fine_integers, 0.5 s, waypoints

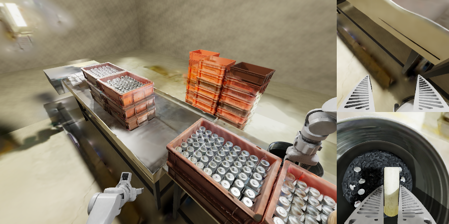R 442 -604 149, -1 -20 -98, -51 -84 18, 38. L 441 242 -48, 50 2 -86, 0 -100 -3, 119. Base. Camera 57 27 799, 81 0 -58, 0 -100 0
44235,-60361,14864,28392,-7836,615,3757,44124,24204,-4755,-30065,152,-8108,11860,0,0,0

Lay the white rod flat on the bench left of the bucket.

44175,-60159,16347,28363,-7907,736,2721,44125,24203,-4723,-30063,152,-8116,11860,-14,10,-8
